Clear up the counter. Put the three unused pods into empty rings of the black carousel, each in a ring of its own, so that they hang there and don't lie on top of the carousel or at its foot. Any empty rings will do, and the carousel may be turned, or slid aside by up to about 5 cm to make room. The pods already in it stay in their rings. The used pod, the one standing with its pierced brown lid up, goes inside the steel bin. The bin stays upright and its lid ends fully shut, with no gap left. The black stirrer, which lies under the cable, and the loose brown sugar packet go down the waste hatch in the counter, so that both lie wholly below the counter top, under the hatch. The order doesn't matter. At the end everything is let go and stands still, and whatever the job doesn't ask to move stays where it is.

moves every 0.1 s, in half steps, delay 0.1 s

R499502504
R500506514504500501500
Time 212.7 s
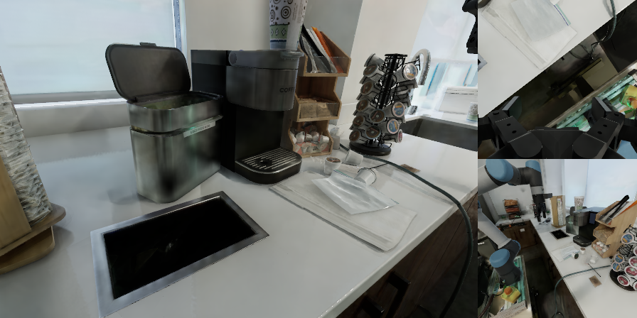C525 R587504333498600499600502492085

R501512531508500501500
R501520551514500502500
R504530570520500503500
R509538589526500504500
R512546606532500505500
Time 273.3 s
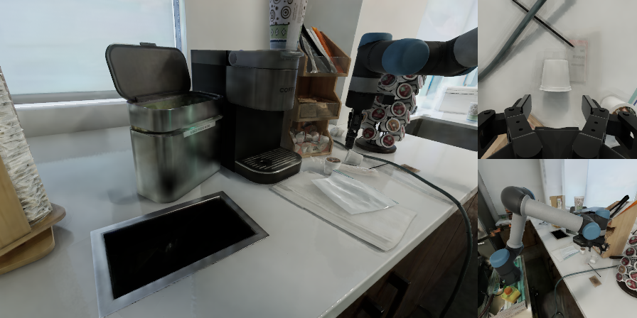C525 R591569428499600500460499408062

hold
R500506500503502505500
R502526502507502517500
R501548504514502535500
R502560502522502550500
R502560500527502557500
R502546498524500551500
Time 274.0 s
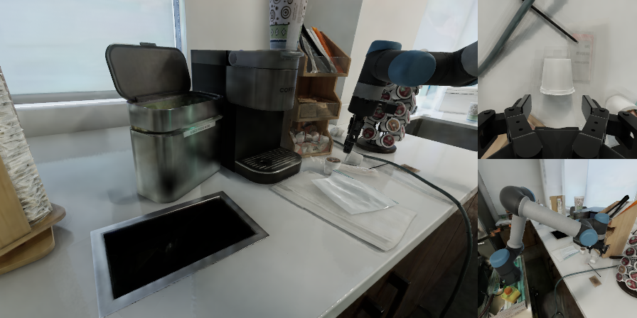C525 R591574429487599505459499409062

R503528496518500536500
R503514496512500522500
R503504496506500511500
R503500496503500505500
R503498496
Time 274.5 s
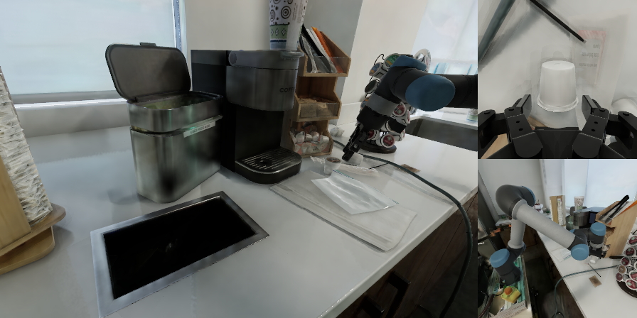C525 R591579429469594513459500409062

R502496498
R502496498
hold
hold
hold
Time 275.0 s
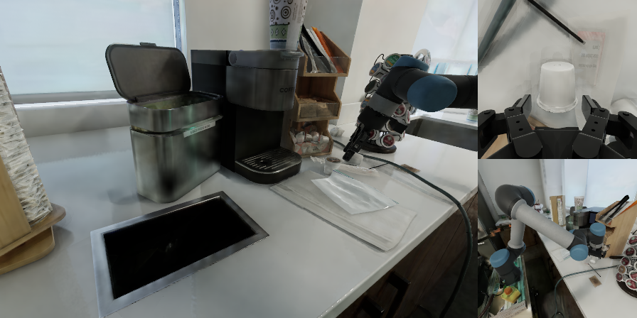C525 R592578429469594514459500409062

R500500500500500500460
R500500500500500500460
R500500500500500500460
hold
R500500500500500500460
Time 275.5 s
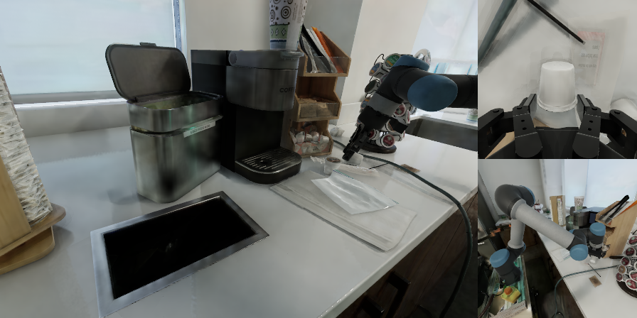C525 R592578429469594514459500409048

R500502500500500500460
R500502500500500500460
R501490508500500500460
R506458534502502498490
R513410567504504499490
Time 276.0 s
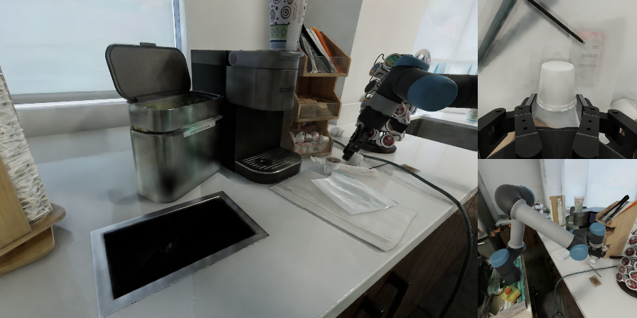C525 R592578429469594514459500409046

R519352599507508497490
R528300621507510495490
R531258625509512493490
R526304596507510495490
R526294584507510495490
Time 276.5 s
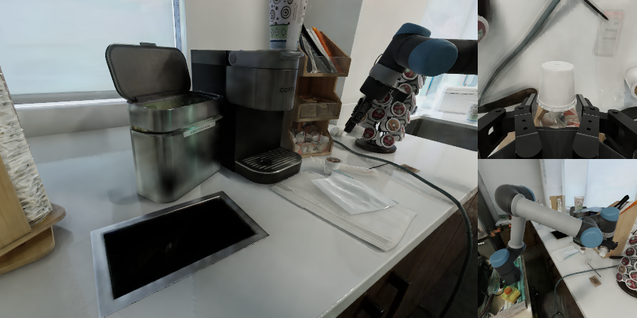C525 R595551445472594519455504411046

R525298565507510495490
R523306553507510495490
R518340538505508495490
R512390524505506497490
R508434514
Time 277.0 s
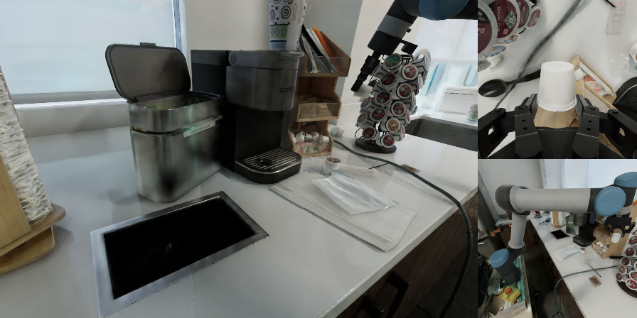C525 R598526453474594523451508413046

R505468509
R503486505
R503494505
R503498505
R502500502
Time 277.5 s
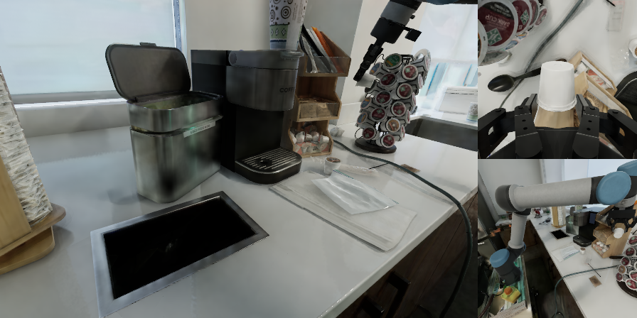C525 R598519454475594524450509414046

hold
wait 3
R510486534507508497490
R531446605522528490490
R550404667539548484490
R554390680545554485490
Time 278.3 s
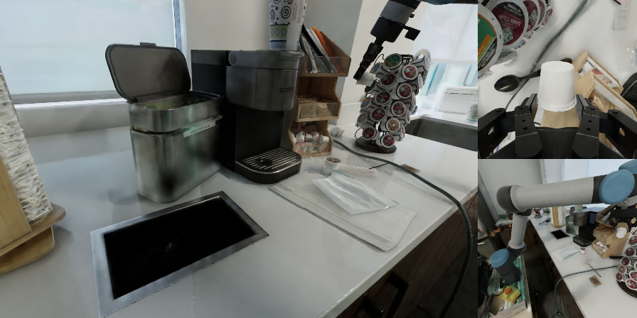C525 R601516461479593530445515418046

R541410641537544488490
R525438592525530494490
R512464549515516496490
R504482523506508499490
R498490510
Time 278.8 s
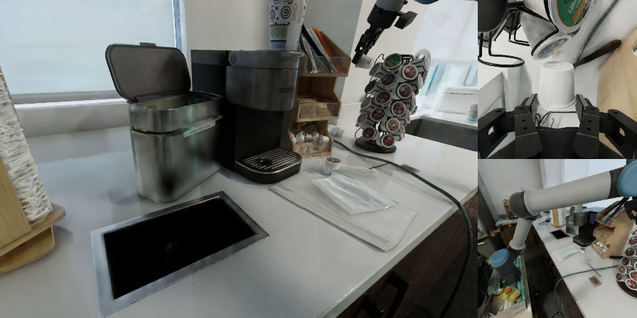C525 R607506478491588547432529433046

R497496504
R496498501
hold
hold
hold
